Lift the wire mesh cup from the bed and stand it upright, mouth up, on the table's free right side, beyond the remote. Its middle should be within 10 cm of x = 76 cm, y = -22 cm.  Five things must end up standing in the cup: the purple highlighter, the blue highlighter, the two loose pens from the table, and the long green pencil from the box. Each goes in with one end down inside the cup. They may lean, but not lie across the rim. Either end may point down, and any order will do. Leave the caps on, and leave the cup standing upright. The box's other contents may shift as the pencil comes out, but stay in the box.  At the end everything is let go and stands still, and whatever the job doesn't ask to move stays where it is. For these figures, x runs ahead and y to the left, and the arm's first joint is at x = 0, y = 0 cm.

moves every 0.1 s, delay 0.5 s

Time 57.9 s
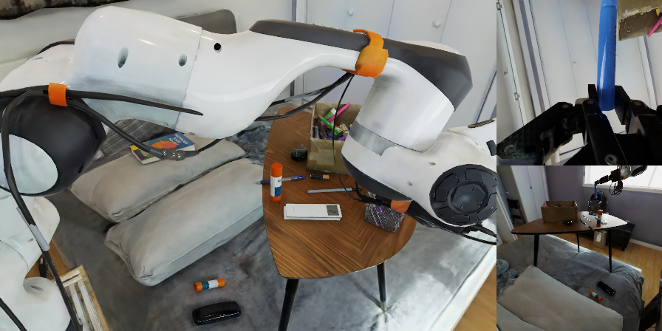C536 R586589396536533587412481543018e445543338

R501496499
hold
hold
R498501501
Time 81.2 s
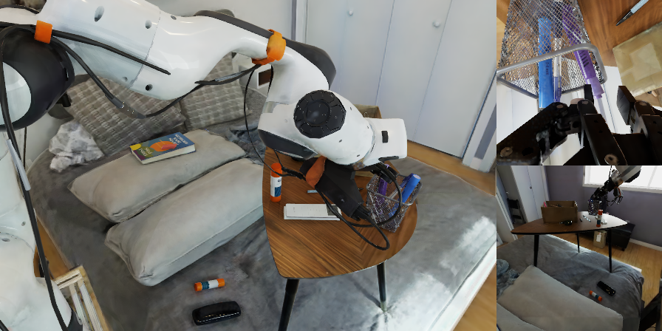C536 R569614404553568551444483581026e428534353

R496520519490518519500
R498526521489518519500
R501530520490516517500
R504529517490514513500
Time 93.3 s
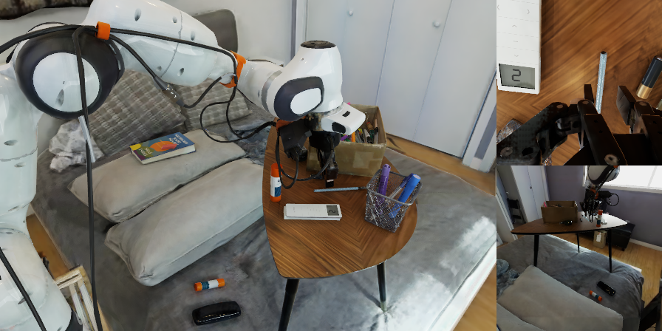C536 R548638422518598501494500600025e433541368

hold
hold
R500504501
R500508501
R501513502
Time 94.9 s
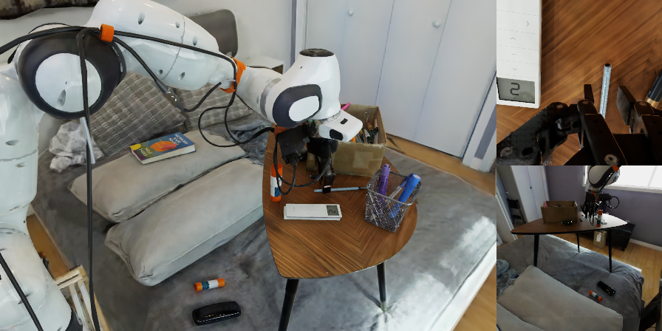C536 R546642421516599500495500600025e433542369

R506506504501499500475
R506505504501499500475
R506505503500499500478
R506504501500499500488
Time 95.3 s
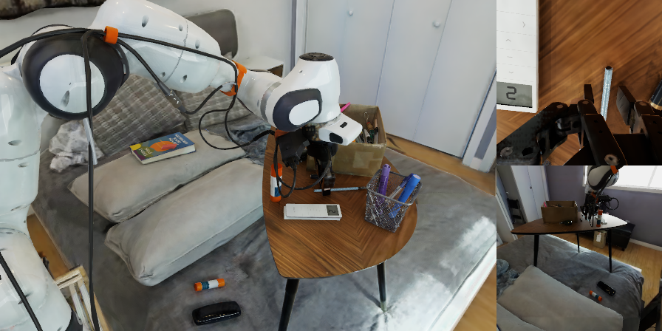C536 R546644421516599500495501600025e434542370

R505504500500499500493
R505504500500499500493
R504504500499499500493
R503504500
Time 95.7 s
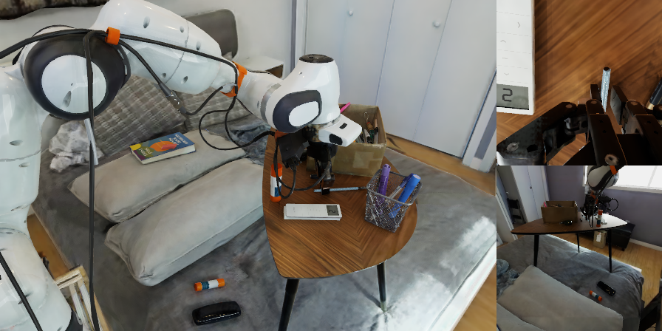C536 R546645422517599501495500600010e434543370

R502504500
R501504499
R500504499
R500504499
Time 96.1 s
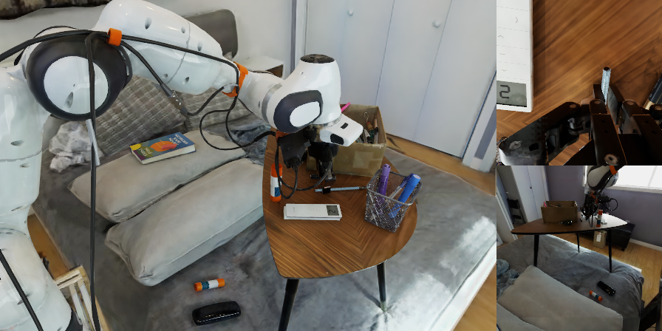C536 R547645422517599501494500600008e435543370

R500504499
R500504499
R500504499
R500504499
R500504499
R500504499
R500504499
R500498498
R500493498
R498478497
R497463497500501501493
R491443493501503502493
R483428489502505504493
R476417484504507506493
R471414482505509508493
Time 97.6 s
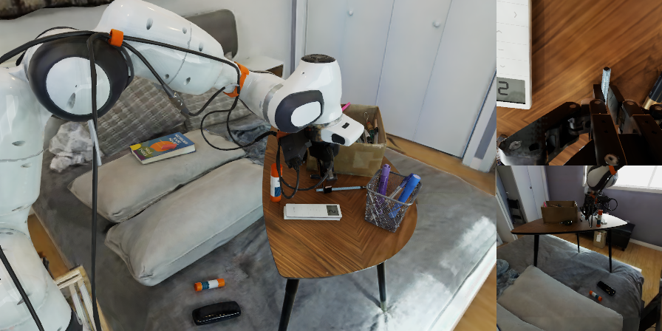C536 R548645422517599502494500600008e435543370

R469415480506511508493
R469417480506512508493
R469420481506512508493
R469421481506512509493
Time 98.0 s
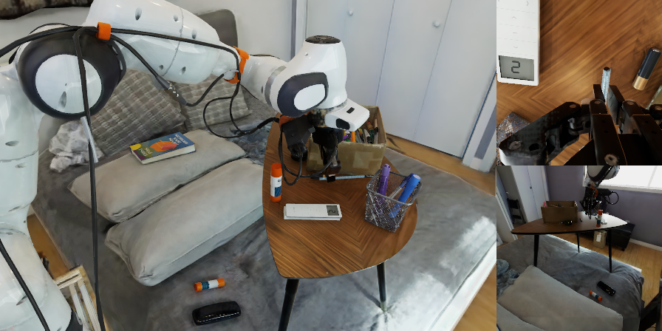C536 R548633422516599503495498600008e433541367

R470422481506512509493
R471422481506513509493
R472422481505513508493
R472422481505513508493
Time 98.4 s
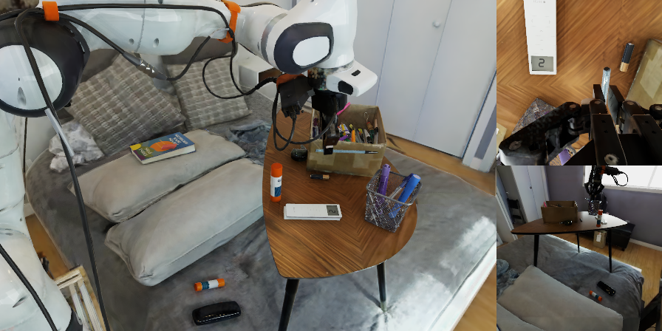C536 R543609418511599508503491600008e427536361

R473421481506514510493
R474421480507515511493
R480428479509518513493
R487436480510520514493
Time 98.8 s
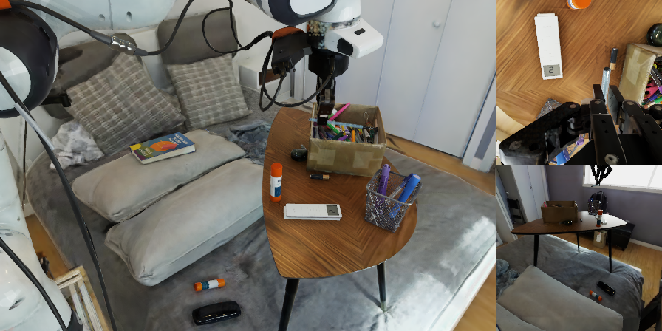C536 R536587413504599515513485598008e424533356

R496454482510521515493
R502468485510521516493
R506482487510522516493
R508490489510522517493
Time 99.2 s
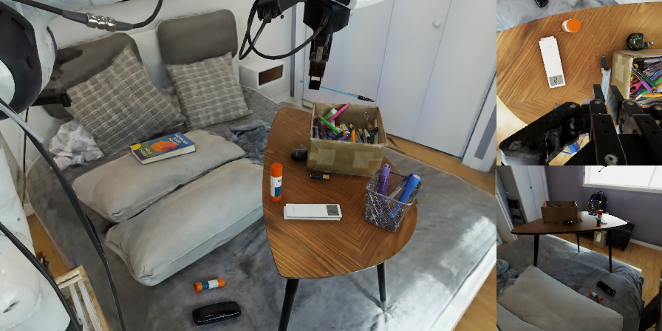C536 R529564408498597523525478594008e424533354

R507494489510522517493
R506494489510521517493
R504494489510521517493
R503494489511521518493
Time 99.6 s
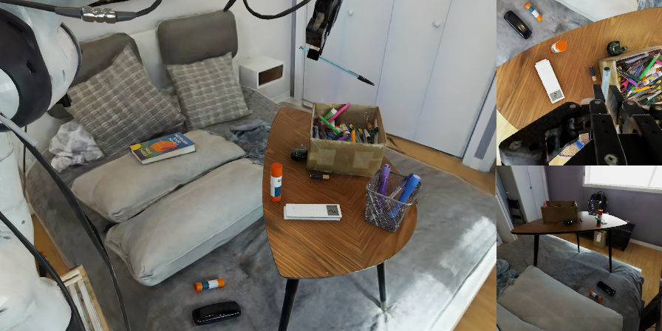C536 R528550403491592538545470584008e430535352

R504497490511521518493
R506500490512521519493
R512506492513522518493
R517511494513522518493
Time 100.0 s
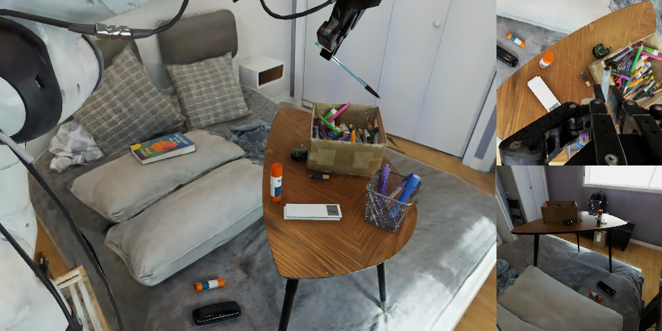C536 R533549401487584552565467569008e436537349

R523517496513522518493
R526521497513521518493
R518516498509516514493
R519518499508514513493
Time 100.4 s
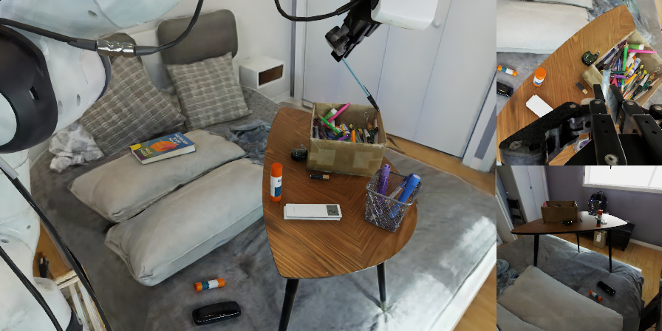C536 R538549398486575565580470551008e438538346

R521518501508514513493
R524519501509514513493
R527523501509514513493
R529525501508514513493
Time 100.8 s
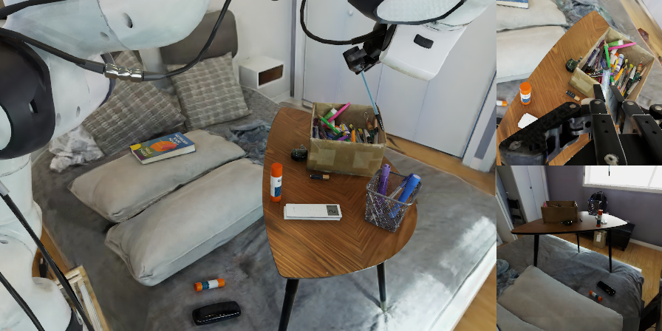C536 R547555396490564576592477531008e439539345

R530526501508514513493
R520516502506510511493
R520516503506510511493
R520514504507510511493
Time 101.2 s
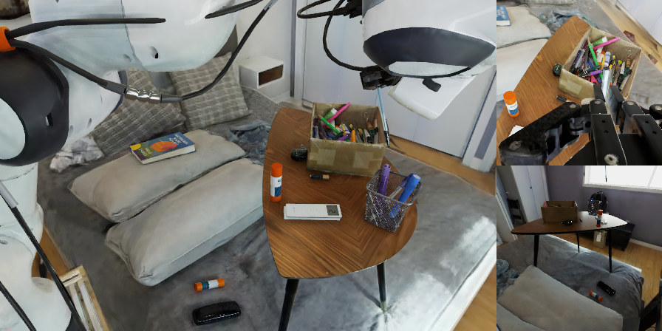C536 R556562396495556583597483518008e443541344

R522514504507510511493
R518512504506509510493
R515510504505507509493
R512506504504506508493
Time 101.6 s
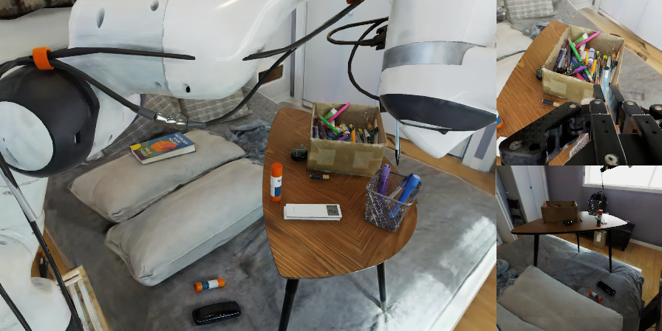C536 R567571395500549587599491505008e448545344

R510502504503505507493
R508500504502505506493
R506498505502504506493
R505497505502504506493
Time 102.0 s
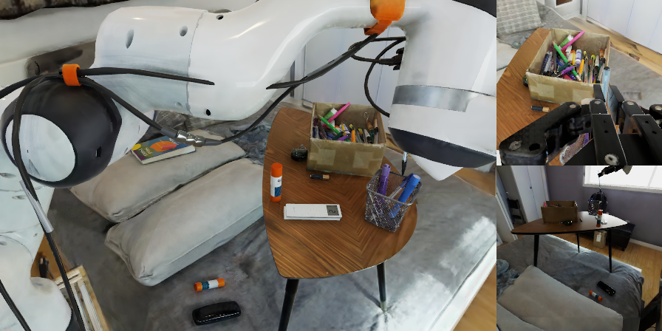C536 R574577395505543590600497496008e452549344

R504497505502503506493
R505498505502503506493
R505498505502503506493
R503496505501502505493
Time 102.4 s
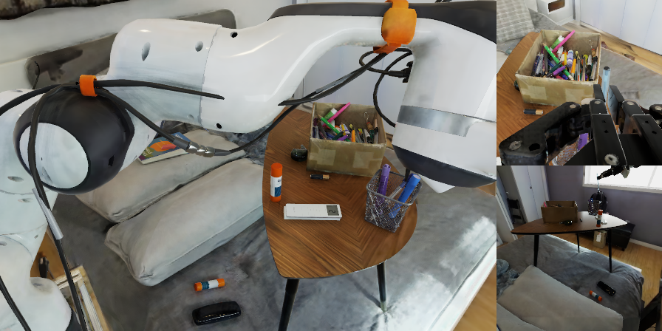C536 R578581395508541591600501491008e454551344

R500494505501501504493
R498492505501501504493
R497491505501501504493
R497491505500501504493
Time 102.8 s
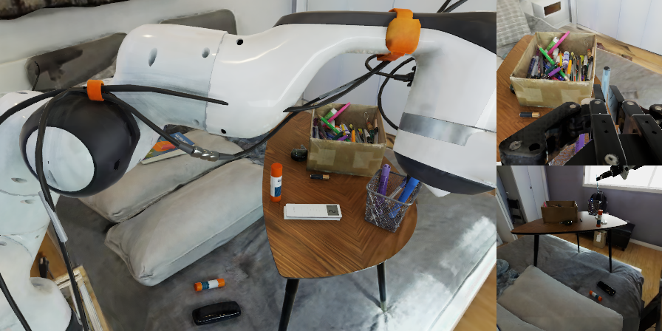C536 R580583395509539592599503489008e455552344

R497492505500501504493
R497493505500500503493
R497495503
R497498501
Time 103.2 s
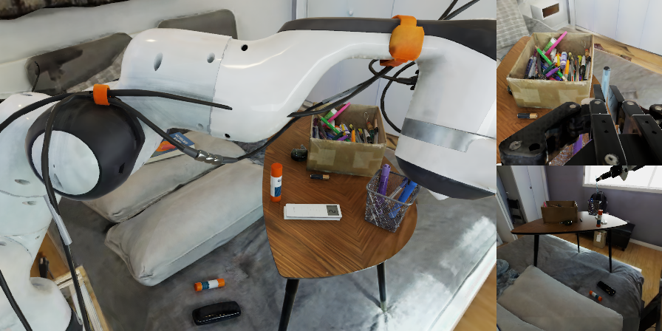C536 R582584395510539592599504488008e456553344

R497500500
R496501500
R496501500
R496501500
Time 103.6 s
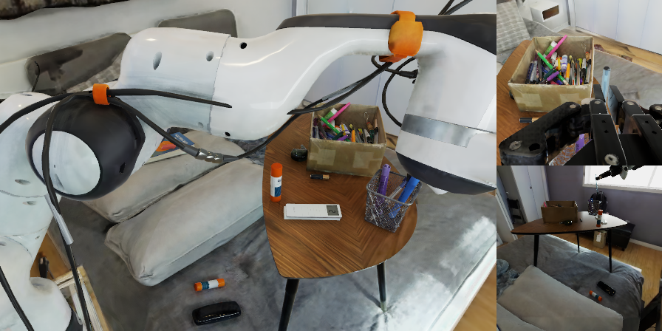C536 R582582396510538592599506487008e456553344

R496501500
R497501500
R497501499
R498501499
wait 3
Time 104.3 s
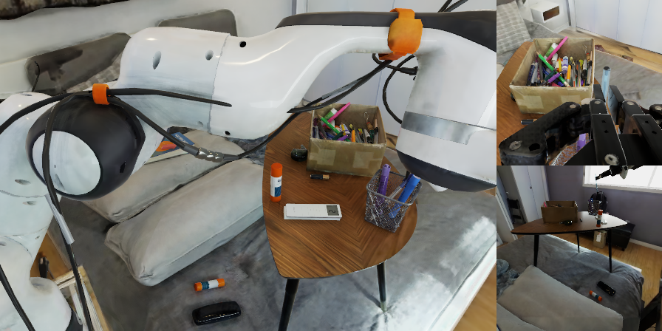C536 R581581396509538592599507487008e456553344

R499505499
R499511499
R499524499
R499536499
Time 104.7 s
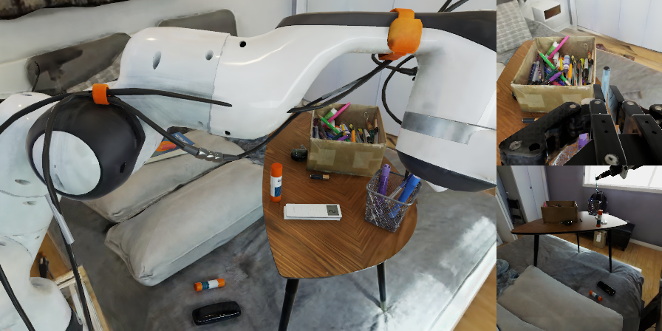C536 R581582396509539592599507488008e456553344

R500546500
R502552501
R504554502500502497493
R506554502500502497493
R507549502500502497493
R507544502501502497493
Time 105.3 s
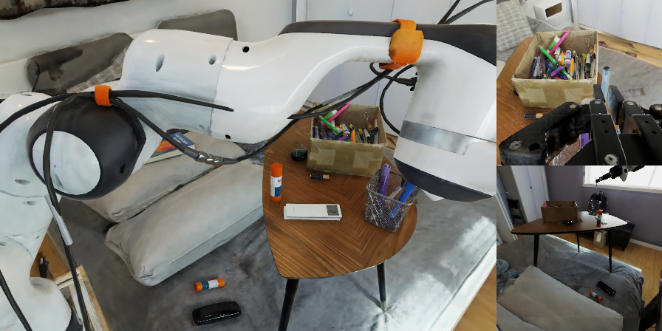C536 R580587395507539592599509488008e456553344

R508536502501502497493
R509529501501503496493
R509520501501503496493
R509514501502503496493
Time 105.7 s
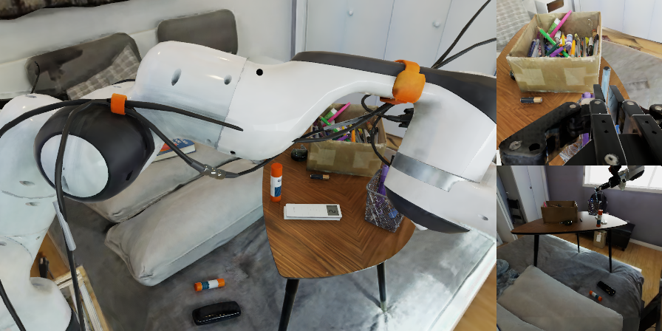C536 R579602395506539592599510489008e457554345

R509509501502503497493
R510506501502503497493
R510505501502503497515
R511504501502503497515
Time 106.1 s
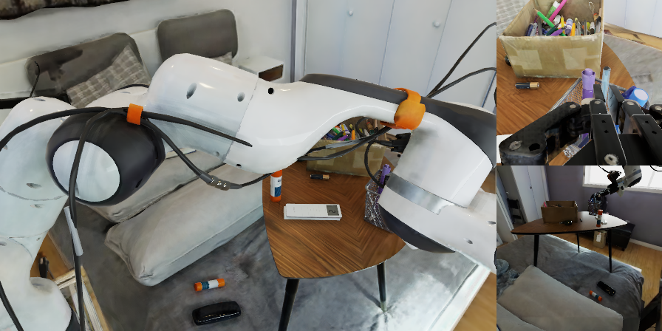C536 R578613395506540591599510489008e458556345

R511504501502503497515
R511504501502503497506
R508504501501502497500
R505503501
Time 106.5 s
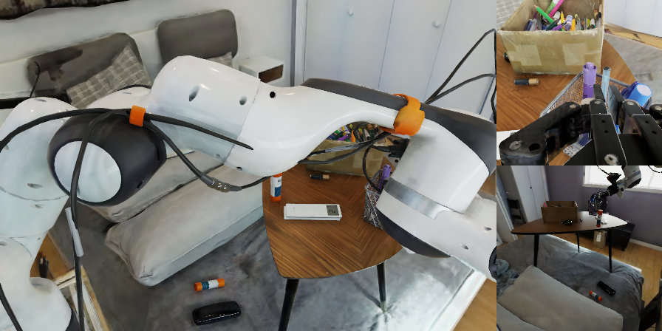C536 R578615395506540591599510489008e459556345

R503501501
hold
hold
hold
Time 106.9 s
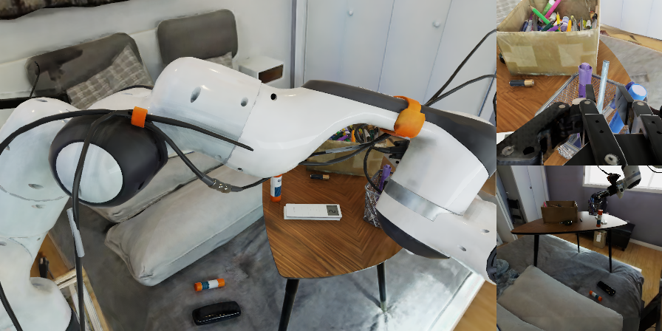C536 R580615395508539592599508488023e459557345

hold
R499495494
R499491489
R494480484498499499500
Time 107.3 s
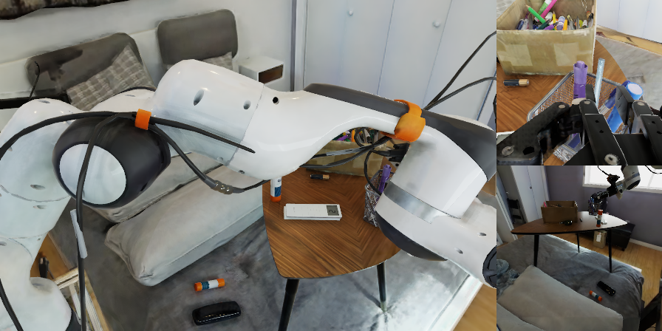C536 R581616396509539592599507487023e459557345

R489469481496497498500
R484471499492494496500
R479478518489492495500
R478488536487490495500
R482497532489493496500
R484501534489494495500
R485503533488494495500
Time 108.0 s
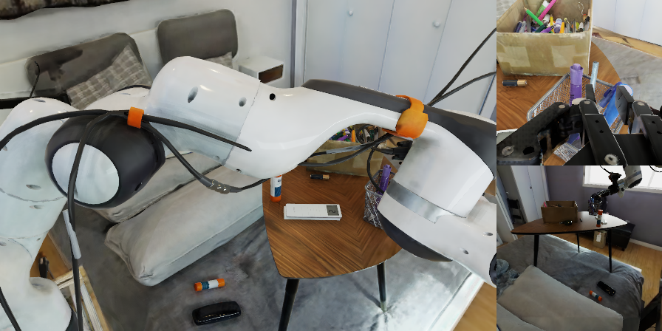C536 R581612392511539591599504486023e458556345

R482502535487493494500
R485501526489495496500
R485500528489495495500
R484500530489494495500
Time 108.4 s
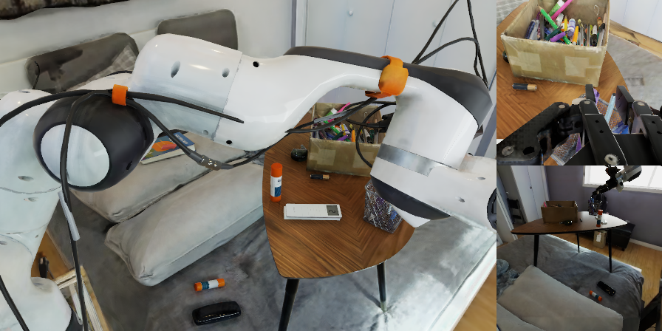C536 R577606402507546588600497494023e455552348

R483501535487494494500
R486501527490495495500
R486501529489495495500
R486501530489495495500
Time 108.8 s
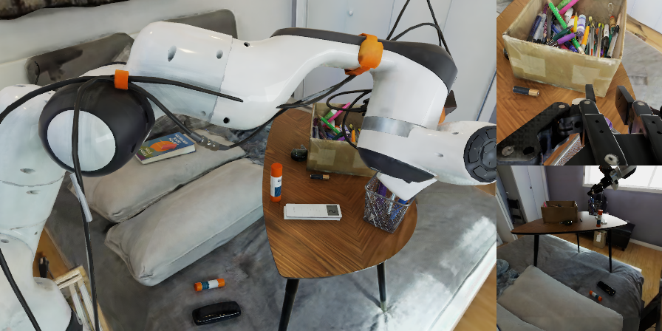C536 R574606413505554584600491500023e452551353

R485501534487494494500
R488500527489496496500
R489499529489496496500
R490500531488496495500
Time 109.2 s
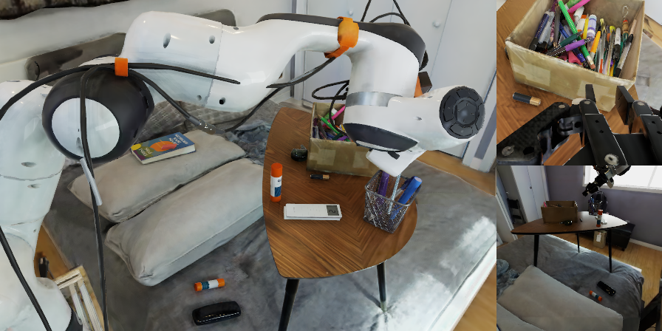C536 R570606424503561579599485507023e450550357

R490500535487495494500
R492500528490497496500
R493502530489497496500
R494504531488497496500
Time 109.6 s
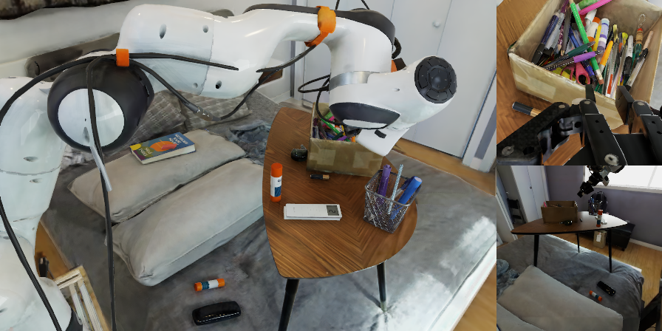C536 R566607435503568574597480515023e448549362

R494506536487496494500
R498506529489497496500
R498507532489497495500
R499509533488497495500
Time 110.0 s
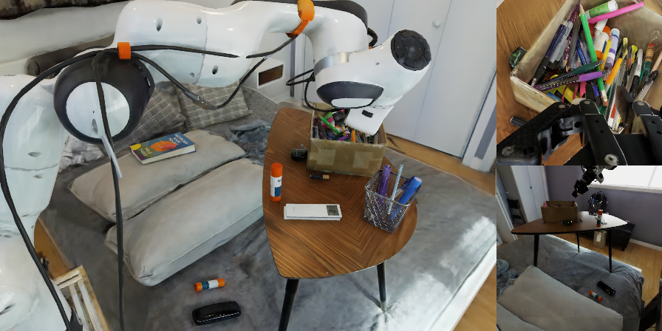C536 R562607445503573568594475523023e446549366

R498509538487496493500
R500508530489498495500
R501510530490498495500
R502512527490499495500
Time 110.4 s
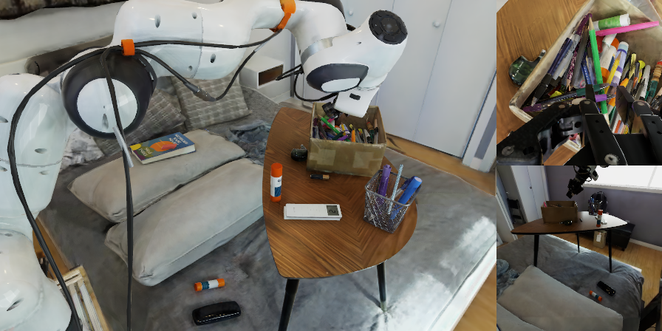C536 R558607456503579561591473531023e445551371

R503513525490499495500
R503513523491499495500
R504514518492500496500
R506514512493501497500
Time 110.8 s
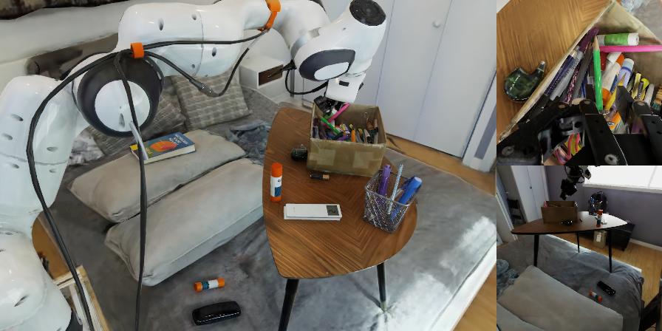C536 R555609467504584554588471538023e445555377

R507513507494501497500
R508512504495502498500
R507510503495502498500
R506508502495502498500
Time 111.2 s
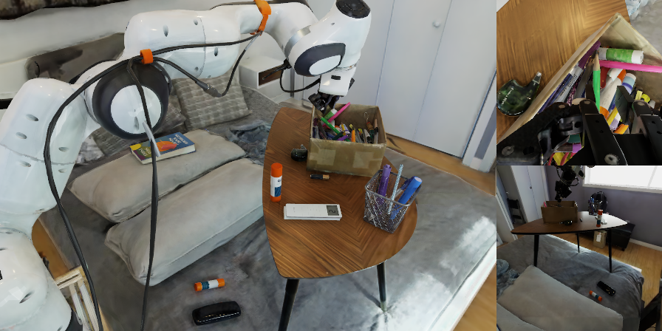C536 R553612475506587550585470543023e446559381

R506509502496502498500
R505510501496502498500
R505509500496502499500
R505507499496502499500
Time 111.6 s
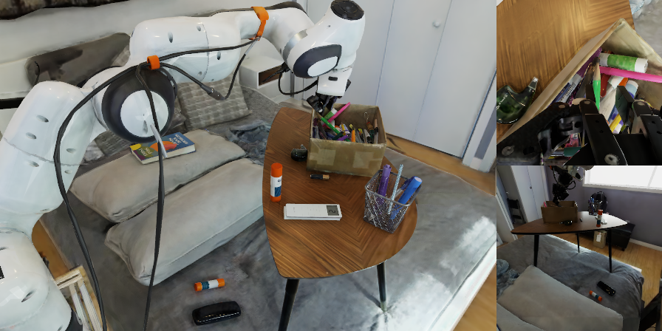C536 R553615478506588548584469545023e447562383

R505504498496502499500
R504503498496502499500
R504502497497502499500
R504502497497502499500
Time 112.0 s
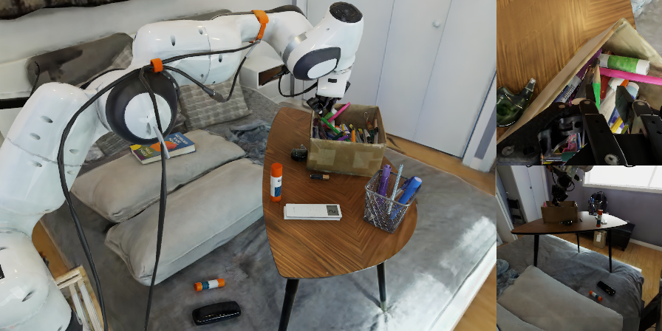C536 R554617479507588547583469546023e447563384

R503502497497502499500
R502502498498502499500
hold
hold
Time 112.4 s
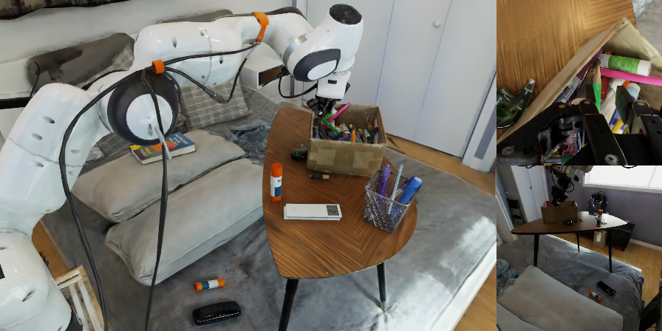C536 R554618480507588547583469546023e448564385

hold
hold
hold
hold
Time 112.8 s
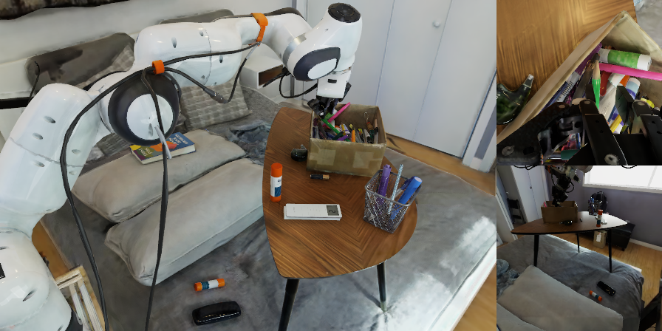C536 R555619479509589544584469545023e448565385

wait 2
R500506499502499502500
R500512498503497502500
R500512498503497502500
R499512500504497502500
R498510503504497502500
R497509505504497501500
R497507505504497501500
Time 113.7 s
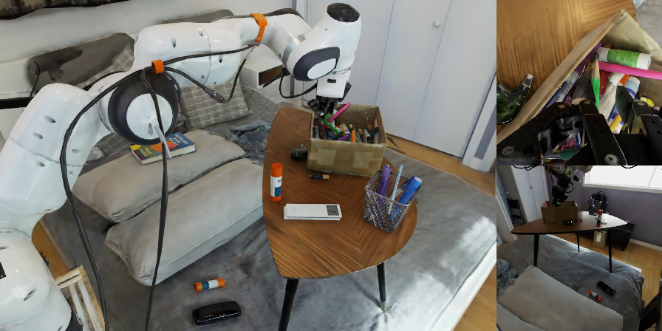C536 R555619479509589544584469545023e448565385

R498507506504497501500
R498507506504497501500
R499507506504497501500
R499505505504497501500
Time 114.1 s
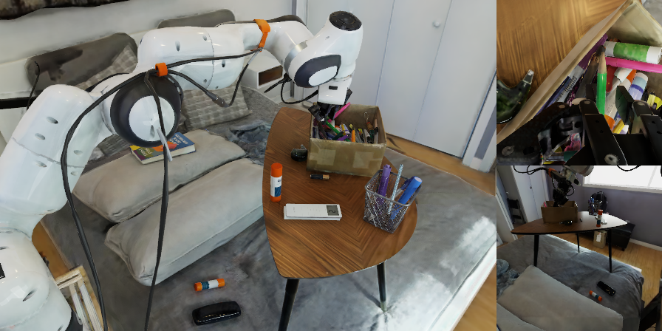C536 R556623478508590544584470545023e448566385

R499502504504497501500
R498500503504497501500
R498499503503497501500
R499499502503498501500
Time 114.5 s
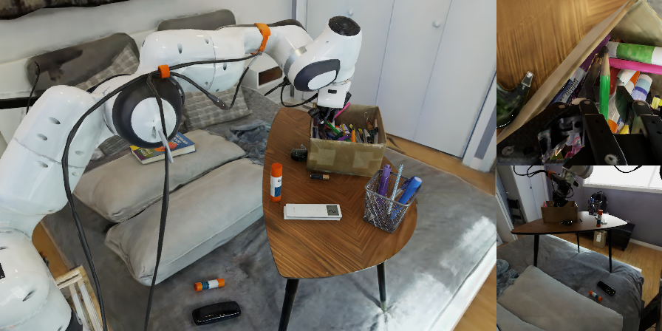C536 R556626479508589544584470545023e448566386

hold
hold
hold
R499500500500500500478
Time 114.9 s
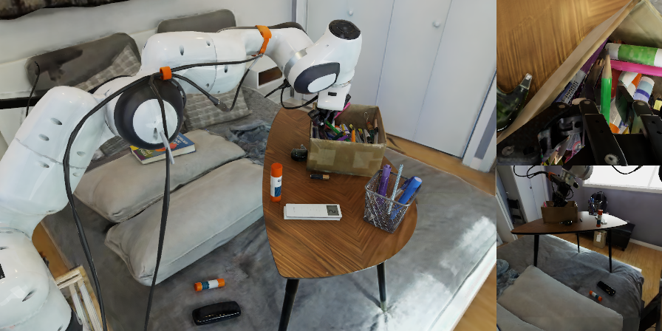C536 R556627480508589545584470545023e449567386

R499500500499500500478
R499500500499500500480
R499500500499500500490
R499500500499500500494
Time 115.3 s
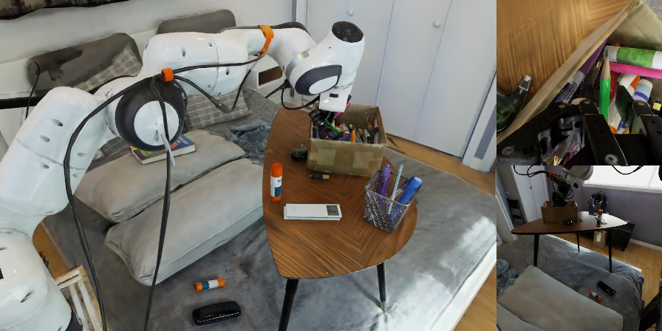C536 R556627480506588547584469545023e449567385

R499500499499500500494
R499500499499500500494
hold
hold
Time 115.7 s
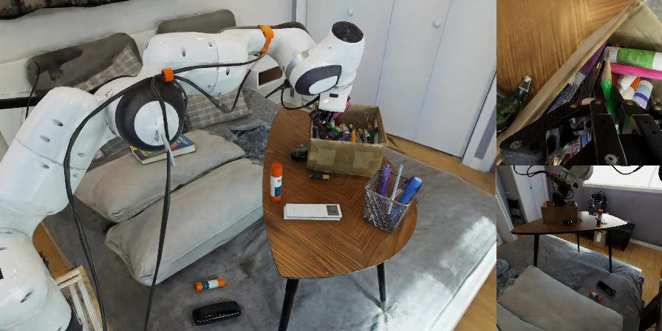C536 R556627480506588547584469545007e449567385

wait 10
R500498499501500501494
R500496499503500502494
R500491498506500504494
R501486498510500506494
R501478498514500509494
R500472499517499510494
R499467502519499510494
R497464506519498510494
R495461511519498509494
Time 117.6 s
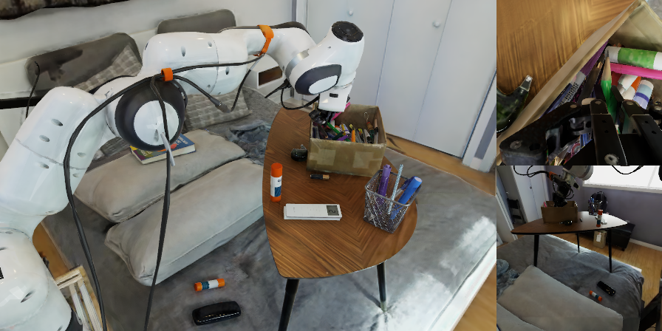C536 R556627480506588548584470545007e450567385

R493460515518498509494
R493458516517499508494
R493456516517499508494
R495450512517500508494
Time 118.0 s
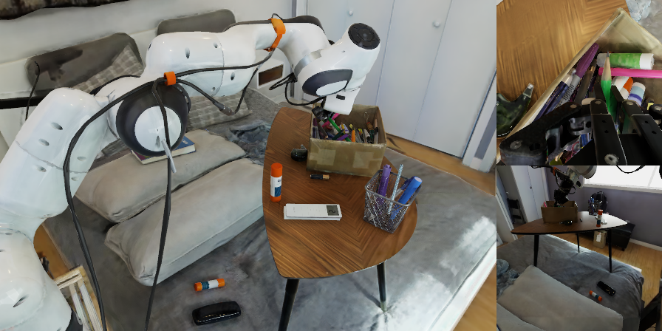C536 R556621479498581558587473540007e452566381

R496444508518502508494
R502440489518507507494
R507439472518511507494
R511442454518514506494
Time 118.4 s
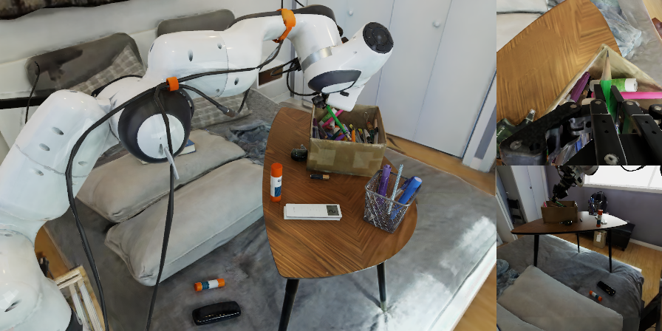C536 R553611482491572569589475538007e454566378

R512445444518517505494
R510457444516517503494
R506467448514516502494
R504476453513515501494
